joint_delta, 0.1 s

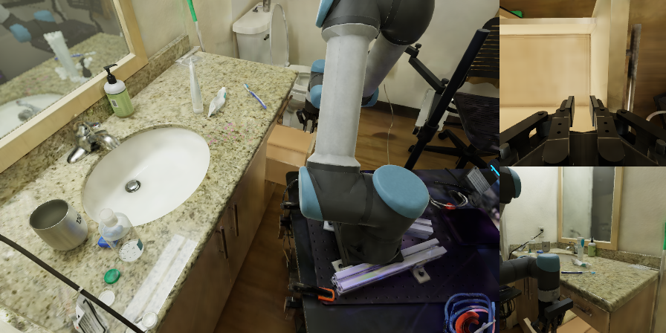R joints -279 -48 110 -151 -89 14, 582 50 -162, 0 1 -100, -39 -92 -1, 20. Camera -353 322 618, 67 -1 -74, -1 -100 0

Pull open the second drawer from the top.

R473490521489498474501
